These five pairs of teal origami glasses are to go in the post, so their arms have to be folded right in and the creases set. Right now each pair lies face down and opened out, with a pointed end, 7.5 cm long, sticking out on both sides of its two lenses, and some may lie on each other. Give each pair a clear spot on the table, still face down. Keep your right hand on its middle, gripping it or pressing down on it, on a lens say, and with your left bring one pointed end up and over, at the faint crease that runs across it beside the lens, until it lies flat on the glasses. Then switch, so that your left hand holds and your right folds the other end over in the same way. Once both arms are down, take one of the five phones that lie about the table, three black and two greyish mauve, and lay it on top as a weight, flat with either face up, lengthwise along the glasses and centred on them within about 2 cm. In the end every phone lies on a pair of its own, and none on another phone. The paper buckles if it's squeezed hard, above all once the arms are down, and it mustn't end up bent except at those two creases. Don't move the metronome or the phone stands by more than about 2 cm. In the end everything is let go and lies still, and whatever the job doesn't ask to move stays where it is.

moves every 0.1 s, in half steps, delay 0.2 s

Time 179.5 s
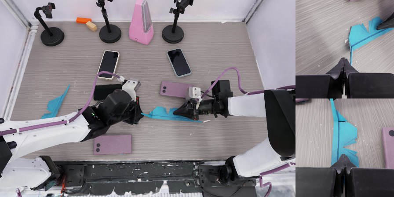C568 R530674302405531505507507600000 L502668301558566547581457460000

R504506500 L564510506
R504506500 L556518505
R504506500 L551522509500496498500
R504506500 L537524514
R504506500 L529522517502496498500
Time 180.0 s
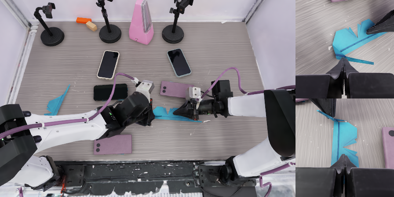C568 R530674302405531505507507600000 L512671300557568546582458461000

R504506500 L521516516
R504506500 L515514515
R504506500 L511516513502498500500
R504506500 L505524511
R504506500 L509494513505498494500
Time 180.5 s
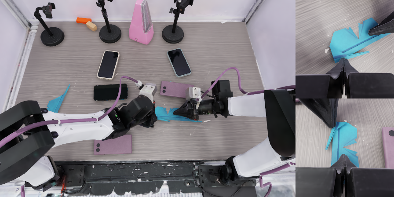C568 R530674302405531505507507600000 L513675300557569545582458462000

R504506500 L512464517509498489500
R504506500 L512452517509498487500
R504506500 L518460526507498491500
R504506500 L525468537507498493500
R504506500 L532494545502498498500
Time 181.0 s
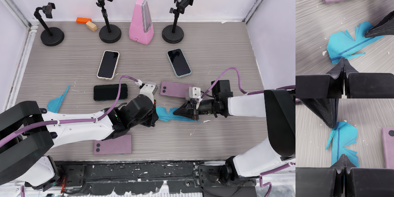C568 R531674302405532505507507600000 L515671301559565547580455460000

R504506500 L539512552500498502500
R504506500 L526536541497498506500
R504506500 L508548525495500510500
R504506500 L497538512495500510500
R504506500 L501522512497500506500
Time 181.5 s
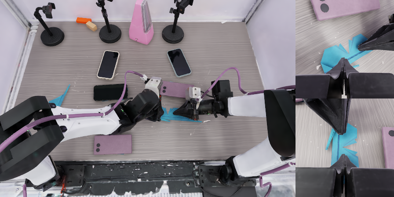C568 R531674302405532505507507600000 L519674305558566548581456462000

R504506500 L501520512
R504506500 L499524512497500506500
R499488514508500501500 L501518512
R493468529518498506500 L501514512498500504500
R492444537527498507500 L499514512
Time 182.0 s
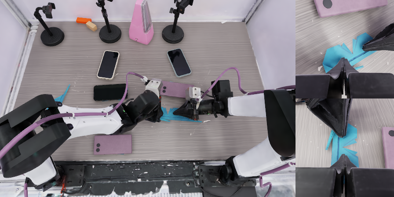C568 R531674302405532505507507600000 L520675305558566548581456462000

R492422545537498508500 L499514512
R498394538534498503514 L499514512
R500372524524496504509 L499514512
R499378506512494505508 L499514512
R522408476500494502521 L499516512
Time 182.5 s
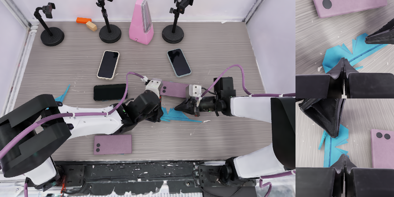C568 R532668308408536512510493599011 L520675305558566548581456462000

R547444450488494497523 L497516510497502506500
R562460436482494494517 L494516503497502506500
R560474437484494494500 L490516499497502506500
R544482442490492497500 L488514495497502508500
R529488449492492501500 L488514495497500508500
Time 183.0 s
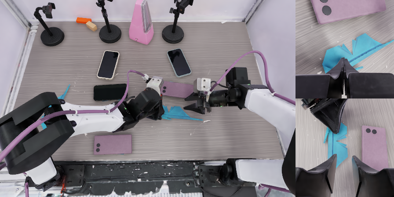C568 R542661306413547512511495599031 L521675307559565547581455462000

R520488462496494504500 L490514495499500508500
R513484473497496508500 L488514495497500506500
R502486484499498510500 L488514495497500506500
R493486491501500514500 L490514495497500506500
R486488495500500516500 L490514495497500506500
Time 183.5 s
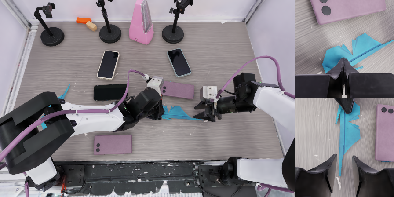C568 R550665299417556506507499600031 L521675307559566547581455461000

R484490496500502516500 L490514495
R484492496502502518500 L490512495
R484494496502502518500 L492512497
R482488496502502518500 L492510497
R482484498502502518500 L492510497
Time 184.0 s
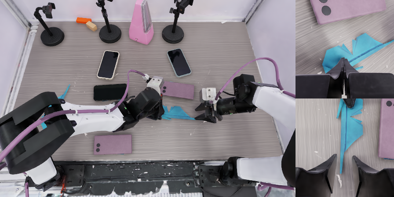C568 R550667298418557505506500600031 L521675307559566547581455461000

R482478498504502518500 L492510497
R482476498502502520500 L492510497
R480476496502502520500 L492510497
R480474496502504520500 L492510497
R480474496502504520500 L492510497
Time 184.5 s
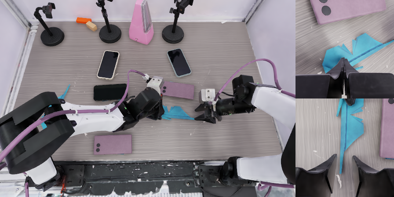C568 R551669299419558505506500600031 L521675307559566547581455461000

R480474498502504520500 L492510497
R482472502504502518500 L492510497
R484474504503502514500 L492510497
R486480501503500510500 L492510497
R492488499499500508500 L492510497
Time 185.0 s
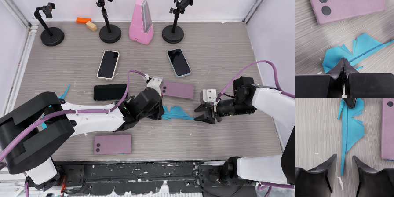C568 R549667298416553506507499600031 L521675307559566547581455461000

R494494499 L492510497
L492510497
L492510497
R502504502 L492510497
R502504502 L492510497
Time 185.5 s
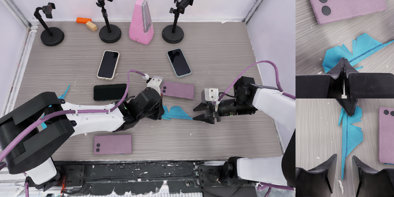C568 R548665298414550507508500600031 L521675307559566547581455461000

R502504502 L492510497
R502502504 L492510497
R502502504 L492510497
R502500504 L492510497
R504500504 L492510497
R504500504 L492510497
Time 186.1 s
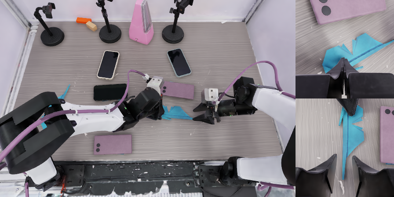C568 R548665298413550506507501600031 L521675307559566547581455461000

R505514507508498505500 L492510497
R507530509513494511500 L492510497
R509540509515494515500 L492510497
R507538511520494518500 L492510497
R499530506515496515500 L492510497
R494526497505498513500 L492510497
R493522491499498510500 L492510497
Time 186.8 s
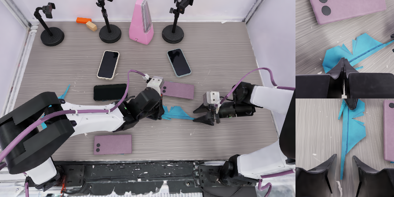C568 R550672298410544505505498600031 L521675307559566547581455461000

R495516491495500508500 L492510497
R495510491497502506500 L492510497
R497506494497502506500 L492510497
R499506494 L492510497
R497508492496502504500 L492510497
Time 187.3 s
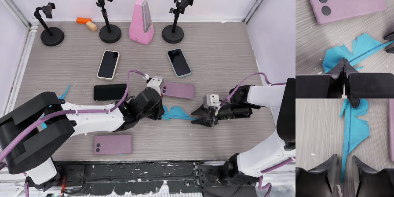C568 R549675297409541503503501600031 L521675307559566547581455461000

R499508492496502502474 L492510497
R501508490496500500474 L492510497
R501510490496500500482 L492510497
R501508490 L492510497
R503504492499502490500 L492510497
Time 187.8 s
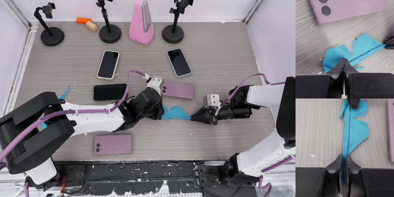C568 R549675297408539503504501600009 L521675307559566547581455461000

R506500497502502480500 L492510497
R510494499505502472492 L492510497
R514492499507502467492 L492510497
R510496497502504456492 L492510495
R510502497499508448492 L490510495
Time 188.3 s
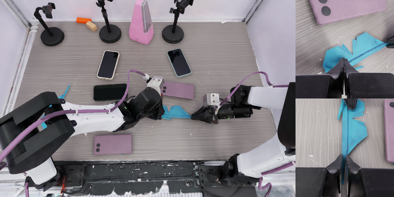C568 R549673298410544506505498600008 L521675308559565547580455461000

R510506497498510442492 L490510495
R510506497498512440492 L490510495
R508504505498514442492 L490510495
R507498513500516442492 L490510495
R503496510499514446492 L490510495
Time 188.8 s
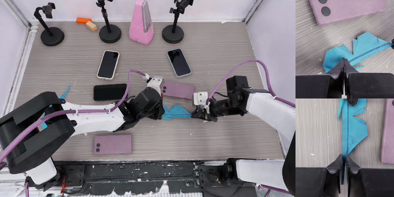C568 R548671299427568507504494600008 L521675308559565547580455461000

R499492506499512448492 L490510495
R501492506501512464492 L492508495
R506494505502512478504 L492508495
R508494505503510488529 L492508495
R507492507505508492528 L492508495
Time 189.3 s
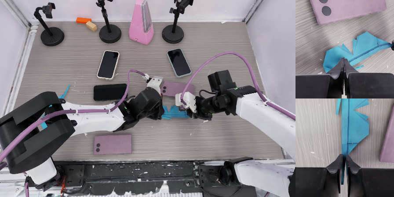C568 R547671298447585507504495600008 L521675308559566547581456461000

R505492509505506492522 L492508495
R503492510507504495500 L492508497
R528496499500516504500 L494508495
R553502487493528511500 L494508495
R550506485491526513500 L494508497
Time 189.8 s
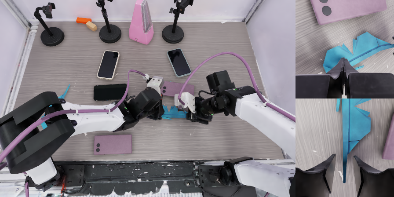C568 R548670298450586508507495600035 L521675308559566547581456461000

R555514475486526517500 L494508495
R543516470486520519500 L494506495
R543514472486520519500 L494508495
R529514475491512515500 L494508495
R514512475490516519500 L494508497
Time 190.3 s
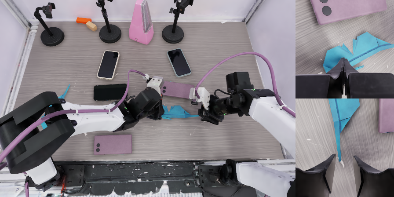C568 R561670299449584517530499595035 L521675308559566547581456461000

R510514475490522523500 L494506497
R504514476490520521500 L494506495
R499510486490528523500 L494506495
R488506495490532525500 L494506495
R486508497487542529483 L494508495
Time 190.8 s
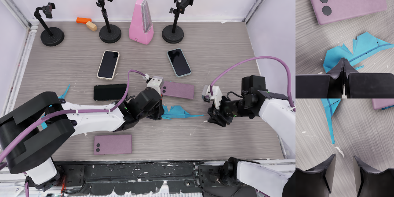C568 R566670298447582522543504590035 L521675308559566547581456461000

R486508499489548529483 L494506497
R486508499491550529469 L494506497
R486506501491552529480 L494506495
R485504505493552529490 L494506495
R485506507493552529500 L494508495
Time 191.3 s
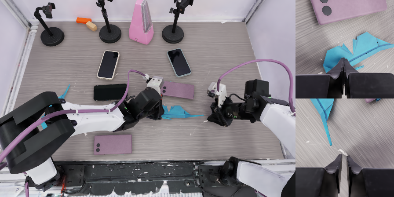C568 R565671297445578531564516575000 L521675308559566547581456461000

R483506506493552529500 L494506495
R483506506493552529500 L494506497
R485506509493552529500 L494506495
R487506509493552527500 L494506495
R489506509493554527500 L494506495
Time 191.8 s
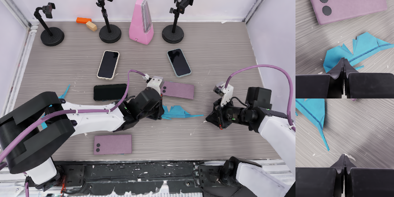C568 R563672297447573543581528551000 L521675308559566547581456461000

R489506509494554526500 L494508495
R495506510496540518500 L494506497
R499506510499526512500 L494506495
R501506510501514506500 L494506495
R502510504502506502500 L494506495
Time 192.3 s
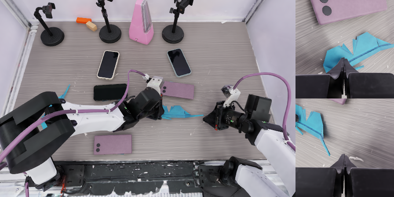C568 R561672297452569554588541526000 L521675308559566547581456461000

R502512500 L494506495
R502512500 L494506495
R502512498 L494508495
R502508500 L494506495
R502504500 L494508495
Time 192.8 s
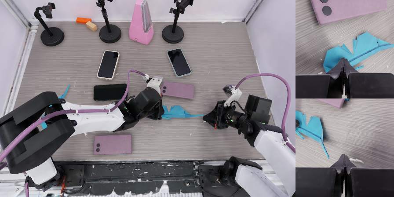C568 R561672298452568556588542523000 L521675308559566547581456461000

L494506495
L494506495
L494506495
L494506495
R484502500498502500500 L494506495
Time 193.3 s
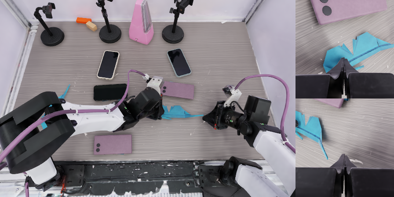C568 R561673298453568556588542524000 L521675308559566547581456461000

R468504501496504502500 L494506497
R459484506 L494506495
R460462514502506500500 L494506495
R457450526508508501500 L494506497
R451448533510508501500 L494506495
R443460533506508501500 L494506495
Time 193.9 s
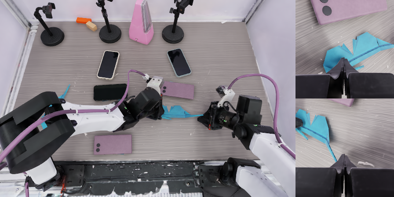C568 R554672298452569555588542524000 L521675308559566547581456461000

R442468537506510501500 L494506495
R444478537508510503500 L494506495
R444486537508510503500 L494506495
R453498534508508503500 L494508495
R459508528508508503500 L494506495
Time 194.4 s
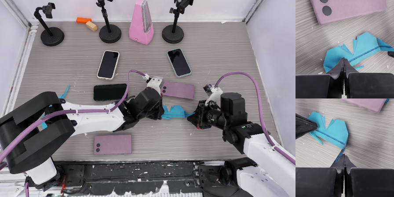C568 R543672297452571552588541524000 L521675308559566547581456461000

R473510530510508503500 L494506495
R481508528512506503500 L494506495
R487502529512504503500 L494506495
R491498529514504503500 L494506495
R494502520510504501500 L494506495
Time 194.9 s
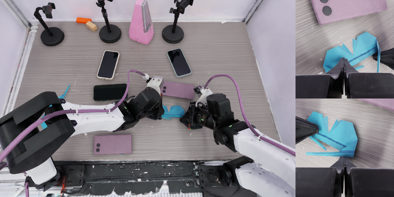C568 R537676298452572551588542523000 L521675308559566547581456461000

R499508512508502499500 L497506494
R498478518516502502500 L497508492
R498450524526502504500 L497508492
R498450522524502504500 L497506492
R512426503510502499500 L516476504505502492500
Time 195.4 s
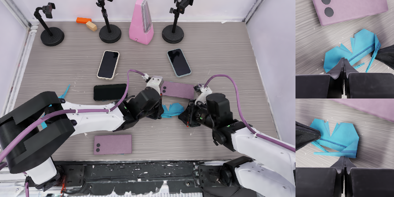C568 R537675300451568555587543524000 L520675308558566548581456462000

R528412483493502493500 L535446515510502483500
R535418473489502493500 L537434516512502481500
R533436471491500493500 L537426516512502479500
R528480458486496495500 L538420518514502477500
R522500454484494494500 L538416518514502477500
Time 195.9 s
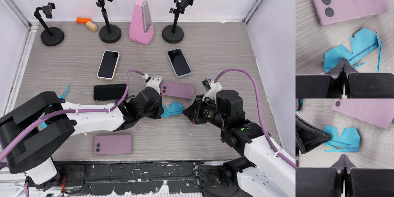C568 R540660301453563562587542524000 L520675308558566548581456462000

R515490467490494497500 L538410518514502475500
R510480477498494500500 L540406518517502473500
R508478483500494500500 L544402520517502473500
R507476487 L546398520519502472500
R507474489 L548394523519502470500
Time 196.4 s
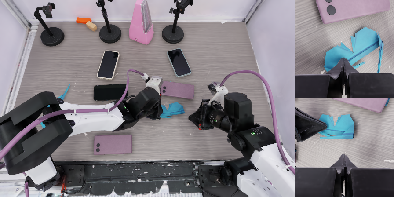C568 R544661294454569556589541521000 L519675308557567548582457462000

R503476494 L550394523519502468500
R500476498504494502500 L552394523519504468500
R496476502504494502500 L554394525519504466500
R495476506504496502500 L554394525519504466500
R495474506506496503500 L554394525519502466500
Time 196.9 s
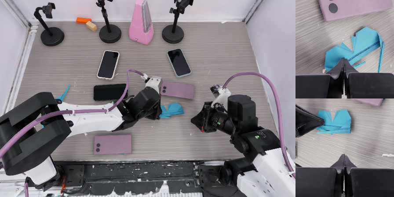C568 R546661292454570555589541521000 L518675307556568547583458462000

R495474508506496503500 L554394525519502466500
R495476508506496501500 L554396525519502466500
R497482506 L554402525519502466500
R498490502 L552420523517502469500
L546440520514502475500
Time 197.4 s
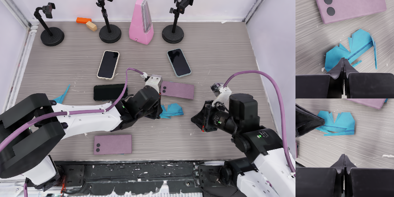C568 R545658293453569556588541523000 L519670308558565549581456461000

L536458518510502481500
L525472510507502487500
L516486506503502492500
L508494501
L504500500
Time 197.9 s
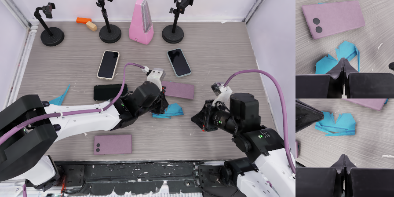C568 R545658293453569555588541524000 L524662311564556553577451458000

L500504498
L498508498
L498508498
L498508500
L498508500
L498506500
L498506500
L498506500
L498508500
L498508498
L496508498
R494512516500496500500 L482522498495488506500
R487524529500490500500 L468536497491476509500
R480534542502484500500 L456552496487466513500
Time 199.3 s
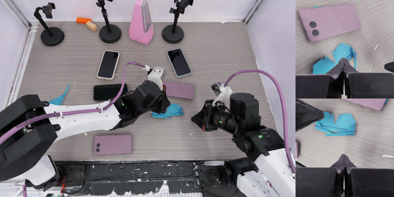C568 R545658293453568556588541524000 L525661311565555552576450458000

R473538548502478502500 L444564493484458519500
R471526549510476505500 L449574489486468521500
R469514549514476505500 L453578487488478521500
R474496544519480508500 L461568488490486519500
R476494536515484507500 L463562486492490517500
